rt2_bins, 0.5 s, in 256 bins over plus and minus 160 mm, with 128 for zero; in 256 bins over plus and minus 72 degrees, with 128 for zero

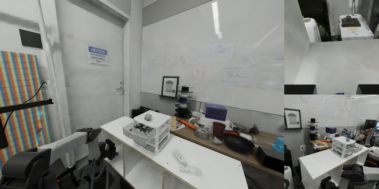R 476 259 -265, 94 10 -33, 8 -99 -9, 12. Camera 49 -395 444, 75 63 -19, 64 -77 2

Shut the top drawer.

0 128 129 129 128 128 128 154
